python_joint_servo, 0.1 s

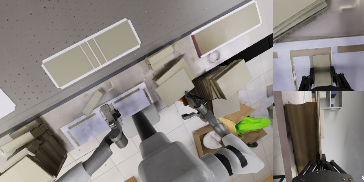R joints -69 35 9 -94 -68 -13 -63, 178 -352 71, 96 30 1, -1 0 100, 4. L joints -78 46 114 -126 -140 -2 69, 283 140 15, 22 0 -97, 1 -100 0, 37. Camera 522 8 810, -23 -9 -97, -44 -88 19
right.servo_j([-1.213, 0.606, 0.165, -1.645, -1.185, -0.220, -1.107])
right.gripper.move(0.004)
left.servo_j([-1.365, 0.811, 1.995, -2.196, -2.438, -0.030, 1.198])
left.gripper.move(0.037)

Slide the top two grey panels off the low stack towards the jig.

right.servo_j([-1.241, 0.515, 0.148, -1.718, -1.176, -0.136, -1.064])
right.gripper.move(0.000)
left.servo_j([-1.363, 0.811, 1.997, -2.194, -2.435, -0.030, 1.196])
left.gripper.move(0.052)
